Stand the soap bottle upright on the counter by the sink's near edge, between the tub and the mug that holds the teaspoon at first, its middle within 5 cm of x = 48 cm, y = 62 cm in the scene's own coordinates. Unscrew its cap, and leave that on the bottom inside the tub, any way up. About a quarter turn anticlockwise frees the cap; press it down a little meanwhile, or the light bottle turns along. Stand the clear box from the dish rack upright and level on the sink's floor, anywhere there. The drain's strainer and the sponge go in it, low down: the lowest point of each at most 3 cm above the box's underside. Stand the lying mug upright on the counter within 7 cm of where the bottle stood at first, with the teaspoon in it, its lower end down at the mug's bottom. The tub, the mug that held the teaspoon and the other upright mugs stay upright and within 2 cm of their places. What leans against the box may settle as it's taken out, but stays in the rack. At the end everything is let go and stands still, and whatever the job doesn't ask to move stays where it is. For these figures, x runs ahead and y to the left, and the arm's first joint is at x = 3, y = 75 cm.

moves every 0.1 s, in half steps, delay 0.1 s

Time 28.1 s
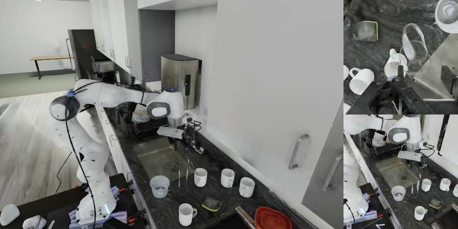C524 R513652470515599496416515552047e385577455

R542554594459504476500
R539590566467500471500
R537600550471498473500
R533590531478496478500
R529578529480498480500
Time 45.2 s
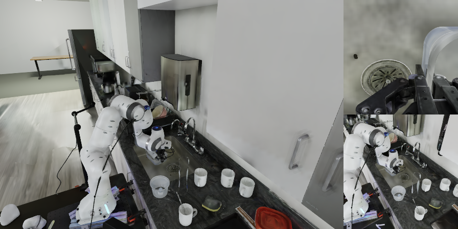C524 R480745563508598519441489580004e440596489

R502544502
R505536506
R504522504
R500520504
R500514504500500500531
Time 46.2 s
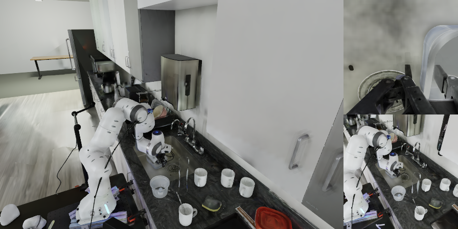C524 R480754563507598519441489580035e442602494

hold
hold
R500474496
R497444490
R501424486500502502500
R507428485498504502500
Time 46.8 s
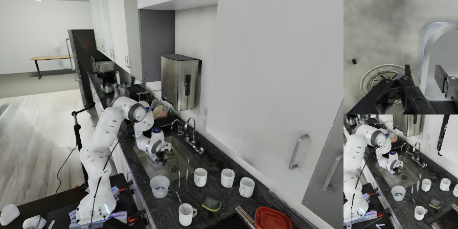C524 R480748562508598519441489580035e440598491

R534458496492524505495
R553478507486542505495
R568492519484548506492
R569502521486548505500
R566524511488536505500
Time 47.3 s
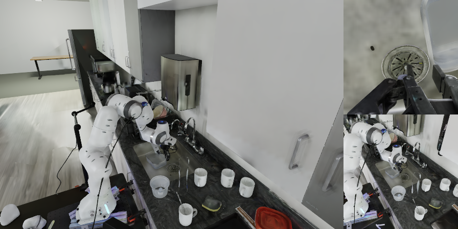C524 R492739563509599508470495595027e437595490

R559538510490526503500
R541540508494518503500
R529532507498510502500
R510512503
hold
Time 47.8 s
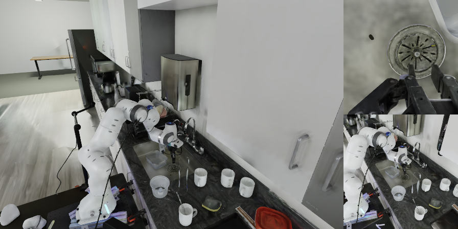C524 R504747564507600501489500599025e442604497

R498496500
R496498500
hold
hold
hold
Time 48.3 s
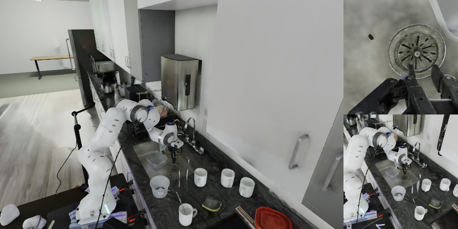C524 R504747564507600501488500599025e443605497

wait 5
R500522500
R502544502
R502562504
R507560505
R504548504
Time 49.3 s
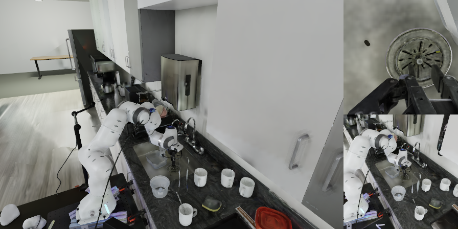C524 R503756564506600501488499599025e445609500

R504542504
R504538502
R504534502
R504518502498502498474
R504506504498502498474
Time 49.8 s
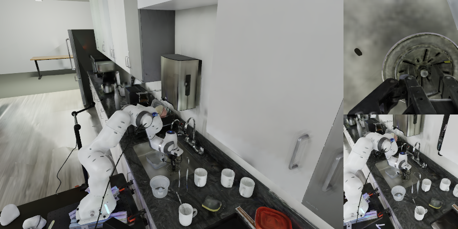C524 R503765564506600501488499599024e448616503

R504500502498500498477
R502502500500500500487
R502502498500500500490
R502502500500500500490
R502474500500500498490
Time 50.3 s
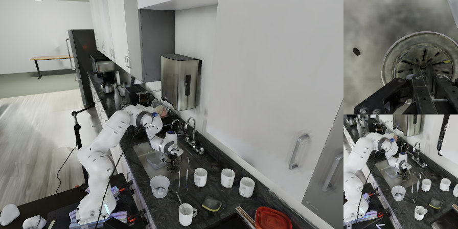C524 R504765564506600501489500599010e448615503

R504448500
R506408495
R505392491
R497400494
R488414501
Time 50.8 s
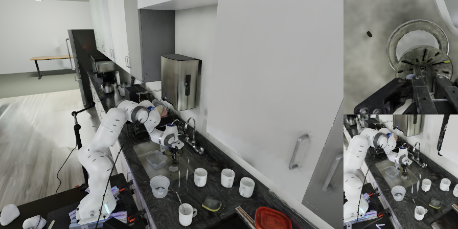C524 R505747564508600501489500599010e443605498

R456448519500508502490
R431470531500518502490
R400494547500524500490
R395500549500526500490
R396500547500524500490
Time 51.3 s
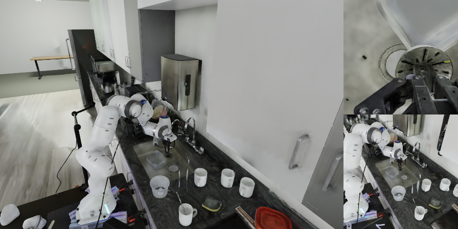C524 R486737573507600500505500600010e432598498

R402500546500522500490
R420500539500520498490
R429500533498518500490
R452498523498514500490
R466498518500510500490
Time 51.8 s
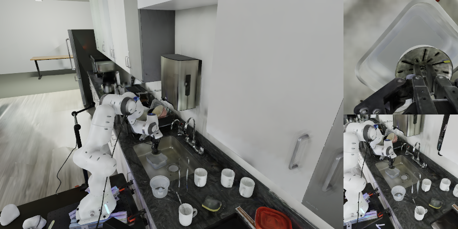C524 R466737583507600498520500598010e423597502

R485500508
R496502502
hold
hold
hold
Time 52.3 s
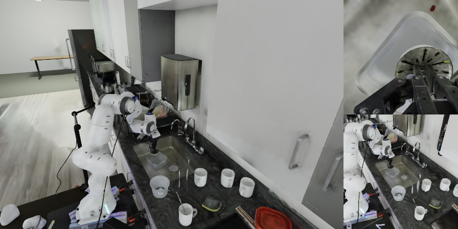C524 R463737584507600498523500597010e422597503

hold
R500522502
R502546502
R504568502
R504570504
R502554504
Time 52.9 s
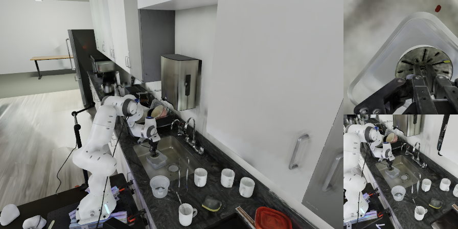C524 R463749584506600498523500597010e424603508

R500542502
R502528500
R502522500
R502508502500500500514
R500500502500500500514
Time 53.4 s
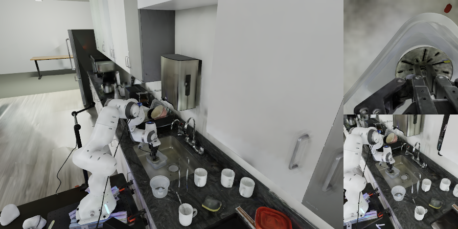C524 R463757584506600498523500597010e426608512

R500496502500500500514
R500498498500500500505
hold
hold
R498470498
R496442500
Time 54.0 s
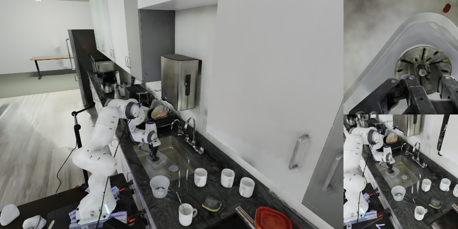C524 R463756585507600499523500597023e425607511

R501408490
R506398481
R539418452502494502500
R567440429504488504500
R589458410506488503500
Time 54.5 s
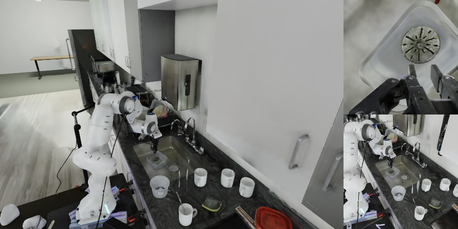C524 R468735579506600500520499598023e423594499

R589456412506488503500
R583454413507486505500
R585456411507486505500
R589456410507486505505
R585456413506486503505
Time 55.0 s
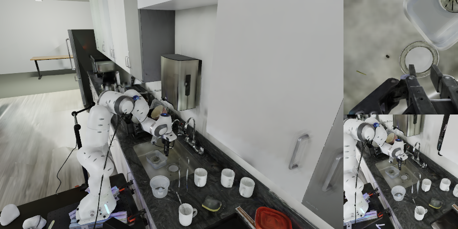C524 R493723555503600506508494599023e427587483

R588454415504488504505
R590452414502490504500
R592450416494496499500
R594452416485504493500
R592452416481506492500
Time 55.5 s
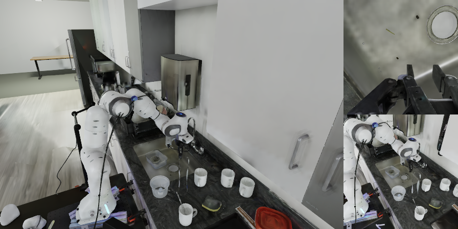C524 R517710532502600506501494600029e430584473

R594452416481506492500
R600452413481504492500
R600454415481504492500
R598456413481506492500
R597458409481506492500
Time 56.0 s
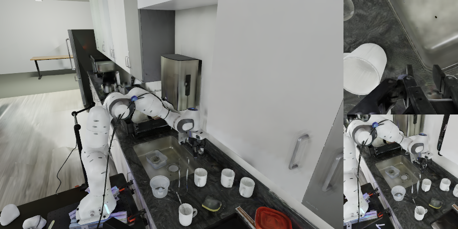C524 R542697509510599490506509599029e435586471

R586488403483512494513
R578514395487520495513
R561550389492528497525
R547566393496532496516
R523572393502532500527
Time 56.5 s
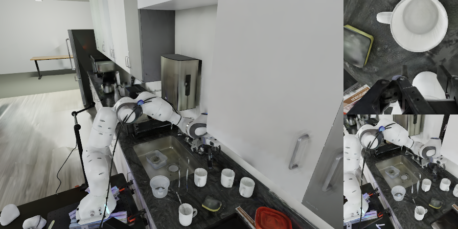C524 R561700481511597477525520595046e445592470

R513564388508532503519
R494540386523530510518
R483526391534526515508
R477516410532522515512
R480510428526518513500
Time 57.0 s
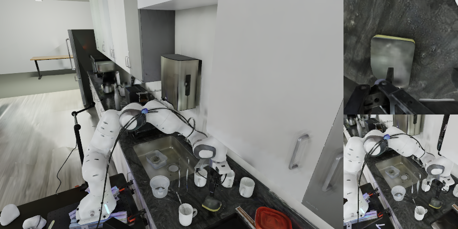C524 R560712451498600493550508586077e453596462

R488510457519512510506
R492508463515508507500
R496504480506504503500
hold
R503500506
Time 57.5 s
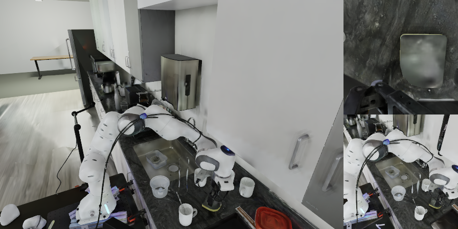C524 R557714441491599506557500582084e455598455

hold
R502502496
hold
hold
hold
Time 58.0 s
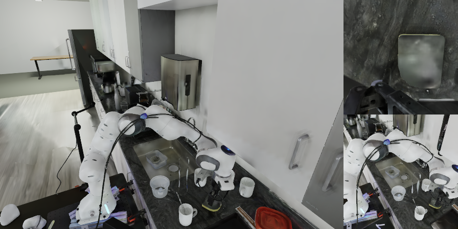C524 R557714441491599506557500582084e456598455

hold
R498520502
R496538504500498500500
R496552504
R498550502
R498538502
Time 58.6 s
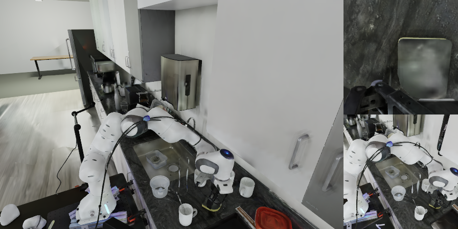C524 R556723442490599505556501583084e458600455

R498532502
R500516502502500498460
R502506500502500498460
R500500500500500498460
R498504498500500500460
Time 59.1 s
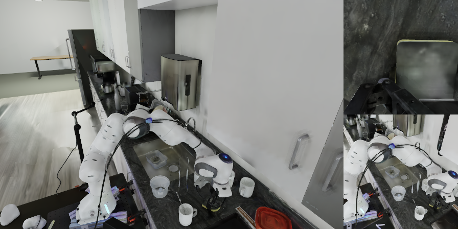C524 R557726442492599506556500583064e459602455

R496508498500500502460
R496508498500500502460
R496508498500500500460
R496508498
R496508498
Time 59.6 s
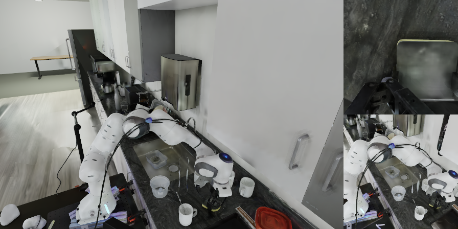C524 R557726442491599506556500583064e459601456

R496508498
R496508498
R496508498
R496508498
R496508498
R496508498
R496482498
R498454500
R517434524489498493490
R535434551478498486490
R555448585465500475490
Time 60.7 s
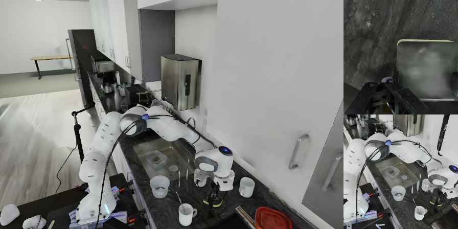C524 R559716445495600501555502583064e456598457

R566448594458500468490
R538428599468490479490
R510418597479482492490
R470410583499474512490
R440414583509468525490
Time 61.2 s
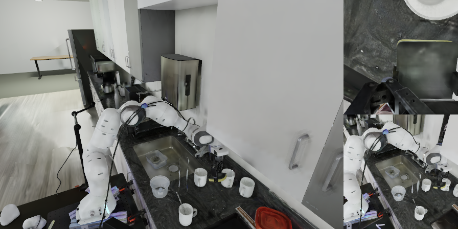C524 R568700471512597477547515587064e449595471

R417448595514468523490
R414480601511470511490
R406532600508472503490
R411546594506476497490
R415552589505478493490
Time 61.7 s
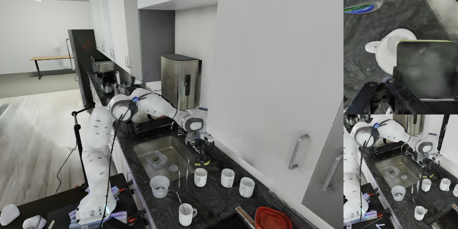C524 R546694497503599487519512597064e437587470

R415552593505478493490
R413550591505476493490
R415550589506478495490
R415550591508478495490
R415548593508478495490
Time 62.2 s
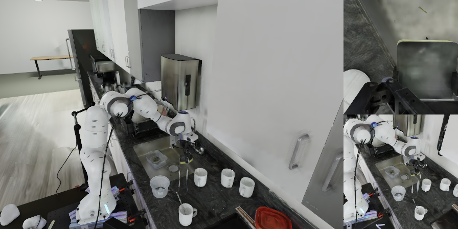C524 R524709522509599493498507600064e430584473

R415548591506478495490
R415548589504476498490
R417548589501474506490
R418546585499472512490
R421542587498470516490
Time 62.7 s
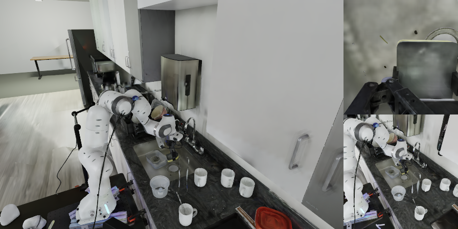C524 R500722545509600498474505596064e428586480

R419540587498470516490
R419540587497472514490
R420540585497474514490
R431534571497476512490
R444528562497480512490
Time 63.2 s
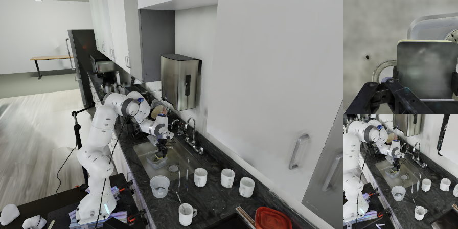C524 R478734567497600495449502586064e431593492

R460518544499486508490
R469514535499490506490
R486504518500494502490
R497500506
R502496500
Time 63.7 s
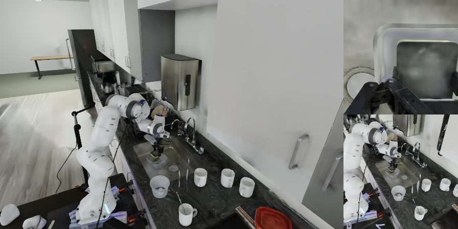C524 R469738576492599493440501580064e433598498

hold
R500496502
R500496502
hold
hold
hold
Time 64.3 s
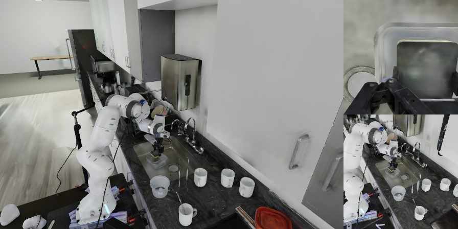C524 R469738576492599494440500580064e434599499

R502520498
R502540496
R504562500
R504566502
R504554504
R504544504
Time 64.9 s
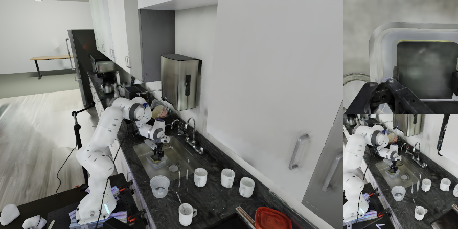C524 R469750575492599494440500580064e436604502

R504530504
R504524504
R504512502500500500516
R502504502500500500516
R502500502500500500516
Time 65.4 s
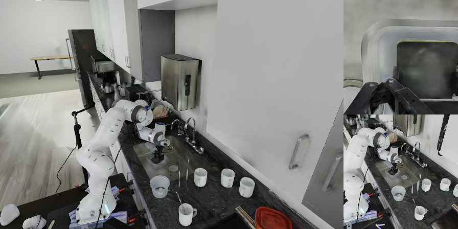C524 R469756575492599494440500580067e438608505

R502500502500500500510
hold
hold
hold
R500470500502500496500
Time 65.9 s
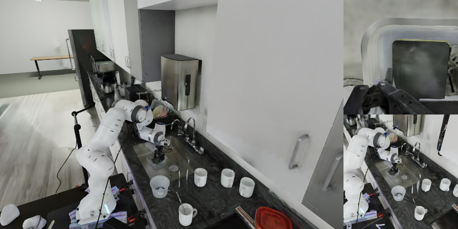C524 R470756576492599494440500580080e437606504

R500438500505500493500
R497392492507500489500
R492372483509500487500
R487368469507502489500
R484374457505502491500
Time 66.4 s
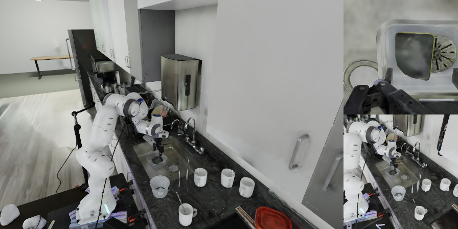C524 R470733575500600500440500580080e429594494

R486394459505500493500
R486410465506500495500
R489440475
R492454483502500498500
R495480492
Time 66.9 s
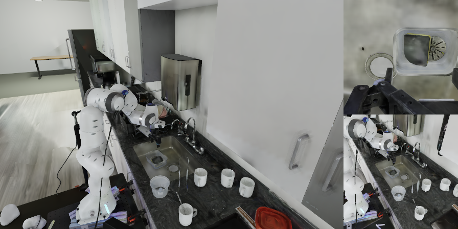C524 R467709567505600504440500580080e415581477

R495494494
hold
hold
hold
hold
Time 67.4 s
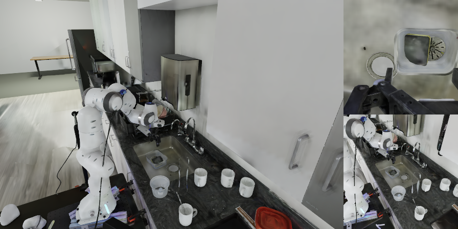C524 R466707566506600504440500580080e414580475

hold
hold
hold
hold
hold
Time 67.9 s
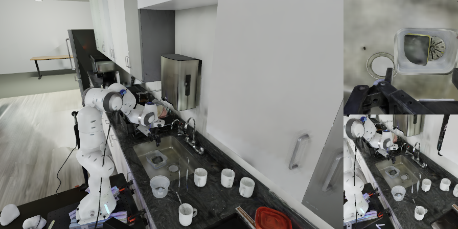C524 R467707566506600504440500580080e414580475

hold
hold
hold
hold
hold
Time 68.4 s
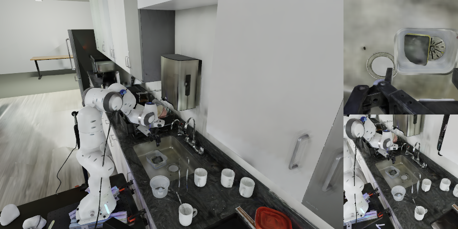C524 R467707566506600504440500580080e414580475

done
